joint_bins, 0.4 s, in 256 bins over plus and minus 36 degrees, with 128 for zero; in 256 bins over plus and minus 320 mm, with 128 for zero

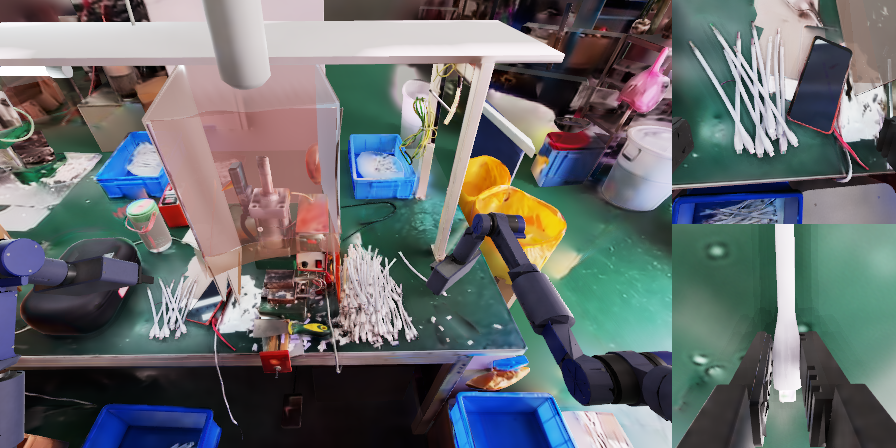R joints -46 85 86 -51 11 83 -38, 647 -318 22, 10 8 -99, 61 -80 0, 11. L joints 49 90 -94 -96 -12 102 -6, 547 459 202, 50 -21 -84, 0 -97 24, 82. Base. Camera 87 0 793, 74 -2 -67, -2 -100 0

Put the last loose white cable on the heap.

128 127 128 117 129 139 130 0 128 128 128 128 128 128 128 255 128 128 128
